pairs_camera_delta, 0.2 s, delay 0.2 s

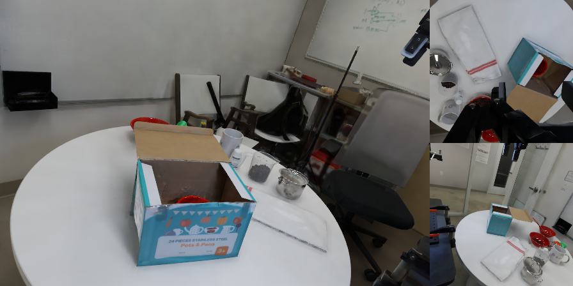R 351 -155 505, -47 79 38, -60 3 -80, 65. Camera 499, 25 -87 -42

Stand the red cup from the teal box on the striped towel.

position x=-76 y=+32 z=+10 rotation rx=-1.0 ry=+0.5 rz=-0.8 grip=-26
